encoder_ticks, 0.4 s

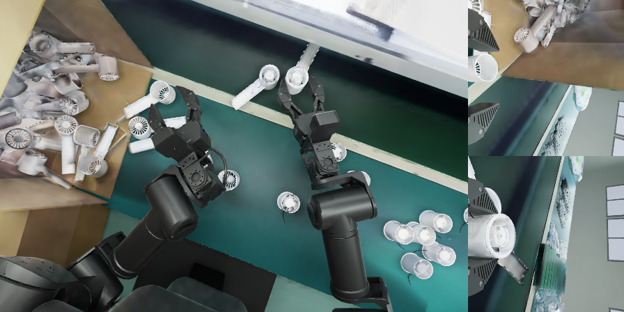R joints -6 -21 27 -107 -21 26 1, 556 -24 91, 79 51 -33, 54 -84 -1, 56. L joints 17 5 -25 -131 18 17 84, 381 259 141, 57 71 -41, 81 -58 11, 70. Camera 266 32 758, 7 4 -100, 36 -93 -1
1976,1805,2351,829,1805,2346,2059,56,2237,2103,1764,554,2254,2242,3003,70

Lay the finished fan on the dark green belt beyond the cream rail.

1953,1867,2352,944,1836,2283,2017,16,2213,2077,1786,643,2233,2159,3010,70
